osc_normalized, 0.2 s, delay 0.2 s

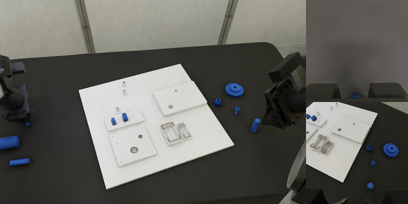R 283 -374 125, 57 41 -71, 57 -82 -1, 31. L 478 300 18, 49 5 -87, 10 -99 1, 10. Camera -121 -5 711, 66 -10 -75, -16 -99 -1

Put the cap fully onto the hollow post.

[0.000, 0.000, 0.000, 0.000, 0.000, 0.000, 0.16, 0.005, -0.072, 0.137, -0.005, -0.014, -0.031, 1.00]
